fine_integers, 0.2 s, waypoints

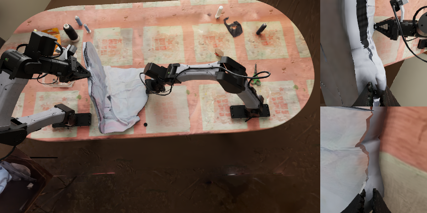R 132 63 29, -9 53 -85, 14 -83 -53, 9. L 126 286 296, 7 -64 -76, 11 -76 65, 9. Camera -209 4 1010, 25 0 -97, -5 -100 -1
13168,6321,2863,-25708,-2167,694,898,12606,28628,29558,24340,1628,428,890

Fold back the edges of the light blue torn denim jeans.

13474,6107,2654,-25846,-1883,714,0,12555,28602,29601,24257,1550,371,0
